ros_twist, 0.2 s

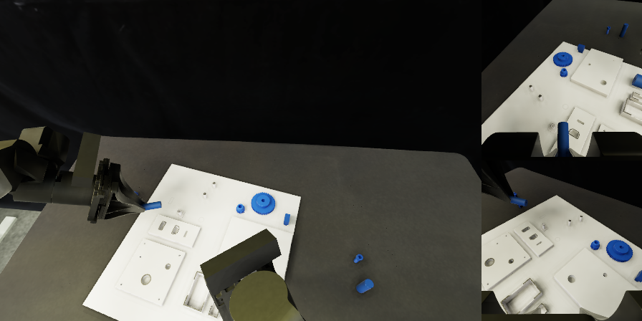R 298 1 108, 68 47 -56, 57 -82 0, 47. L 419 227 114, 27 -80 -54, -95 -32 -1, 11. Camera 198 -25 569, 62 9 -78, 10 -99 -3

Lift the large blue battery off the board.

right_twist: {linear: {x: -0.037, y: 0.009, z: -0.001}, angular: {x: -0.01, y: 0.03, z: -0.45}}
right_gripper: {position: 0.046}
left_twist: {linear: {x: 0.030, y: 0.110, z: 0.002}, angular: {x: -0.05, y: 0.00, z: 0.35}}
left_gripper: {position: 0.000}
